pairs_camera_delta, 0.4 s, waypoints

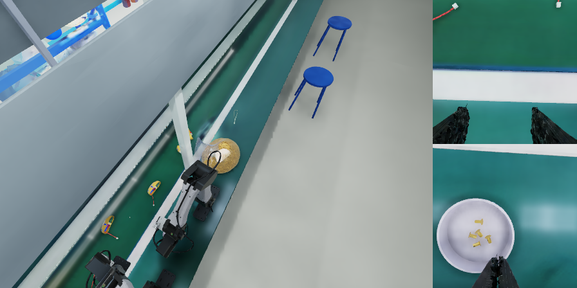R -214 434 1040, -28 35 89, 44 -78 44, 4. L -415 524 877, -35 36 86, 44 -75 49, 49. Camera 1147, 0 -54 -84

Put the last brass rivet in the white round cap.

R: position x=-13 y=-1 z=-15 rotation rx=-0.6 ry=-3.2 rz=+2.7 grip=-4 | L: position x=+0 y=+0 z=+0 rotation rx=+0.1 ry=-0.1 rz=-0.2 grip=+1
